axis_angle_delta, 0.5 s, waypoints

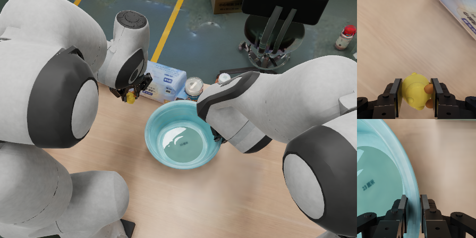R 362 -23 93, 5 32 -95, 4 -95 -32, 12. L 408 285 146, 1 16 -99, 62 -77 -11, 28. Camera -109 -14 968, 49 13 -86, 26 -97 0

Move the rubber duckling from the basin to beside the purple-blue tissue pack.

right position: 0.0 -0.1 -0.1; gripper: 0.0
left position: 0.8 5.5 -6.7; rotation: 0.07 0.01 -1.00 2.4; gripper: 0.0
